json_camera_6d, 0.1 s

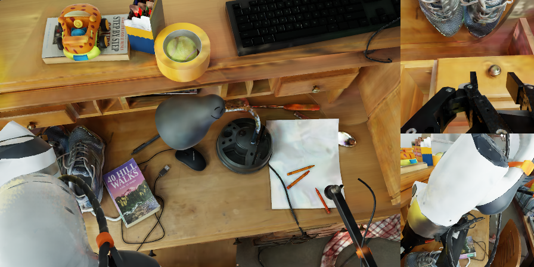R -417 12 930, -10 -25 96, -99 9 -8, 42. Camera 1115, 0 -36 -93
{"arm": {"position": [-0.417, 0.012, 0.930], "rotation": [0.069, 0.963, 0.262, -0.992, 0.093, -0.080], "gripper": 0.042}}

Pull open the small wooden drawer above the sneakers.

{"arm": {"position": [-0.437, -0.001, 0.942], "rotation": [0.042, 0.958, 0.285, -0.990, 0.079, -0.119], "gripper": 0.042}}
